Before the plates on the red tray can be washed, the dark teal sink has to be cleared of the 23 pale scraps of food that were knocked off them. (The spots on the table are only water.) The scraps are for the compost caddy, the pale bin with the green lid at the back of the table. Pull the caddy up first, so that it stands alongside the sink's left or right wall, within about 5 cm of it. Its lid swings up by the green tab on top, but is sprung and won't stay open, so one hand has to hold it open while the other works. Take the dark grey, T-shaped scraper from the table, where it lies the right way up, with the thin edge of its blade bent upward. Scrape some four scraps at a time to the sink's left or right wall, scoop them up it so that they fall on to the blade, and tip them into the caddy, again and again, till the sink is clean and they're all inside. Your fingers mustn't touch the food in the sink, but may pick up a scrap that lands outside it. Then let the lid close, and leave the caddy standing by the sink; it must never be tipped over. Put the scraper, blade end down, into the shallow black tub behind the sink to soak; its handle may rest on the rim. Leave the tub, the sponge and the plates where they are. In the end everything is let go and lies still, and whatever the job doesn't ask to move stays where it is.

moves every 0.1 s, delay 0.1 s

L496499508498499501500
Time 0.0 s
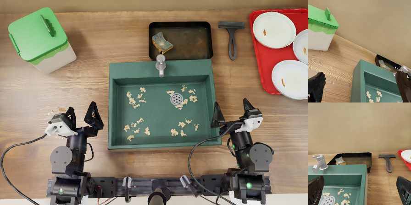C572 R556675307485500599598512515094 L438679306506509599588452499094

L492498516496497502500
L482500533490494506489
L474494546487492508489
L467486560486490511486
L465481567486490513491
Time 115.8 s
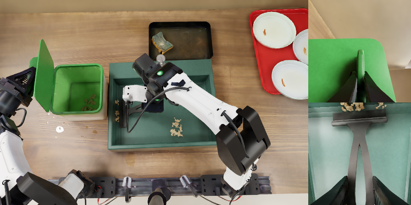C572 R490699311473596497500503600031 L411656326547507588519402498009

R481488503502499503490
R484490503501498504490
R485486501501498506490
R484482501501498507490
R484480501501498512490
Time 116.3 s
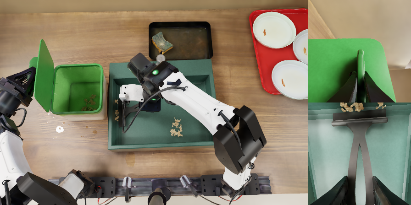C572 R489698312476597499501502600031 L411656326547507588519402498009

R485478502502497517490
R491480501501497524490
R495481500500497529490
R498481498500496533490
R499480495499495535490
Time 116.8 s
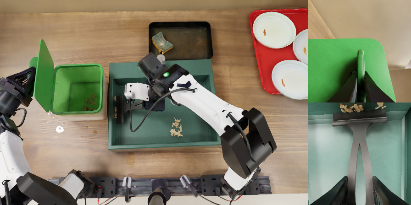C572 R490699314461592501502499600031 L411656326547507588519402498009

R505475490497494537490
R510473486495493537490
R510459487495493532490
R511449493496495526490
R502433507500495520490
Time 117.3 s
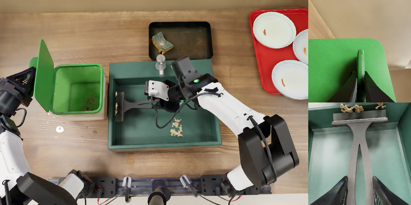C572 R496698313432573497503506600031 L411656326547507588519402498009

R494423521503496515490
R470425533509497512490
R453441536510498510490
R442470524503499505490
R435485516499499502490
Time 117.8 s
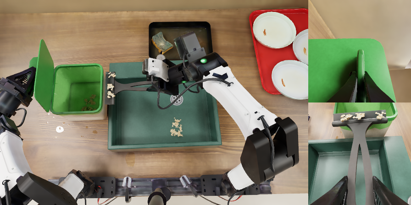C572 R489677322423564498500503600031 L411656326547507588519402498009

R435488517503499500490
R435486521508499499490
R456483521522497498490
R476482519534494497490
R492480517542492496490
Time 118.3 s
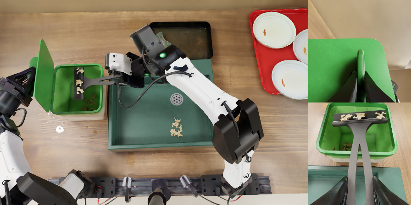C572 R464677328425566501495493600031 L411656326547507588519402498009

R498479515546490495490
R502480506545489493490
R502475502545488493490
R503475499537490494490
R505478497528492495490
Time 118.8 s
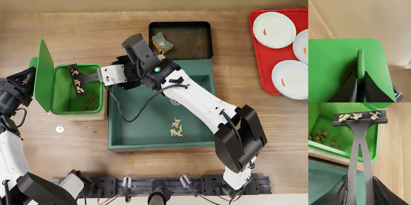C572 R460677333427564525481446582031 L411656326547507588519402498009

R505481498518495497490
R504480499512497499490
R506479495501500500490
R508479490491503501490
R510471486478508501490
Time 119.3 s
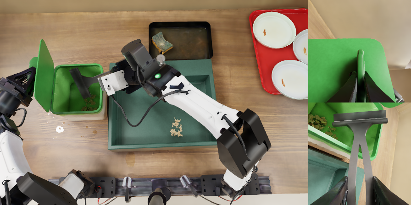C572 R462679331431567529473440575031 L411656326547507588519402498009

R509459486470512504490
R517454489467515506490
R523455493465516508490
R545469490469514506490
R559478485474511506490
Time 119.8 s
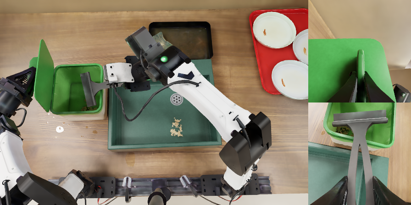C572 R473671324439579508485478597031 L411656326547507588519402498009

R570484479482508503490
R574481475489505502490
R570482476497501500490
R567489479502498497490
R566497480505495494490
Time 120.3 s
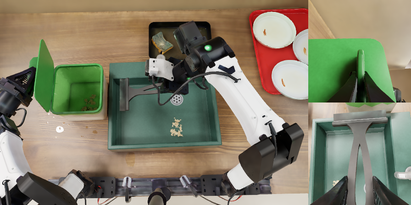C572 R504671317445583496502506600031 L411656326547507588519402498009

R567502481506494492490
R569505481507494489490
R570506481508494488490
R569507481508494487490
R569509481507493487490
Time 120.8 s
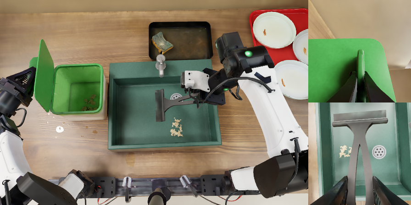C572 R532676310457590496503506600031 L411656326547507588519402498009

R567510482506493486490
R566511482506494486490
R550517484506495490490
R534524484505495493490
R517525485503495497490
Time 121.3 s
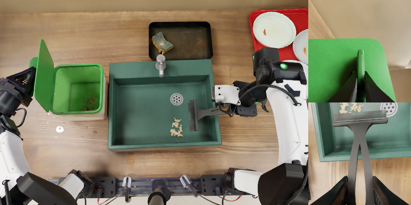C572 R557683303472596498504503600031 L411656326547507588519402498009

R507522483501496499490
R503509489502497500490
R502499494503498500490
R502494499504498500490
R501494500504498500490
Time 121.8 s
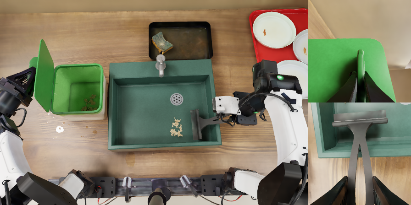C572 R559692299473596496501505600031 L411656326547507588519402498009

R501495499504499500490
R501495499504499500490
R501495499503499500490
R501497500
hold
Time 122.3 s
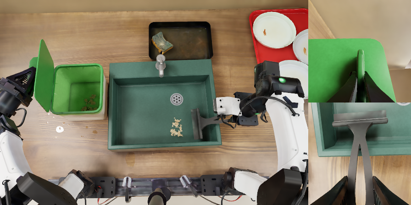C572 R560690299474597499500501600031 L411656326547507588519402498009

hold
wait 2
R497503501500502499490
R495507502499503497490
R492513501498504495490
R489516499497504494490
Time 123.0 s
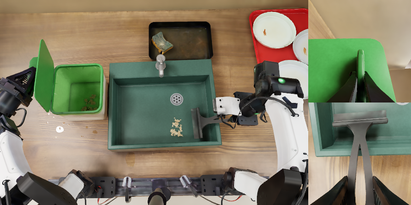C572 R559691299475597500500500600031 L411656326547507588519402498009

R489516496496504494490
R491515495495504495490
R495510497496504496490
R498507498497503497490
R499505499498502498490
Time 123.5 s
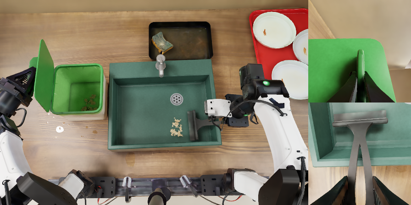C572 R556695299480598498501503600031 L411656326547507588519402498009

R499505499498501498490
R498505499
R498505499
R499504499
R500503499
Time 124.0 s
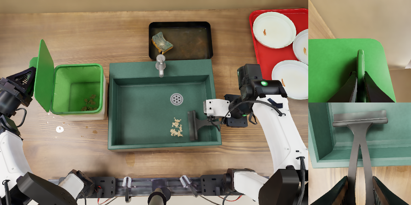C572 R556696298481598497502503600031 L411656326547507588519402498009

R500502500
hold
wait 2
R496502500500501500490
R493503500
R487503499499502500490
